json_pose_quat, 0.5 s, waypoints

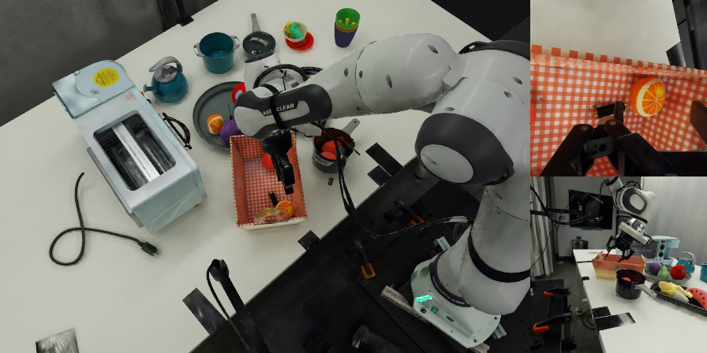R 433 137 103, -48 16 -86, -79 34 50, 65. Camera 113 469 1059, 35 -29 -89, -65 -76 -1
{"arm": {"position": [0.433, 0.137, 0.103], "rotation": [0.158, 0.534, -0.804, -0.207], "gripper": 0.065}}

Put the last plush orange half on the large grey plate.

{"arm": {"position": [0.398, 0.164, 0.037], "rotation": [0.136, 0.473, -0.838, -0.237]}}
